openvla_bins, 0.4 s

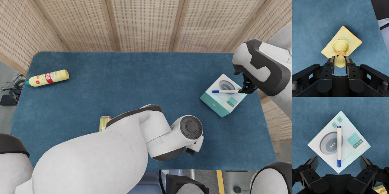R 424 -67 719, -1 36 93, 1 93 -36, 85. L 124 200 750, -2 35 94, -44 84 -32, 20. Camera 863, 1 -35 -94

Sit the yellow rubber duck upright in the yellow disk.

128 128 128 128 128 128 255 138 138 130 128 128 128 0
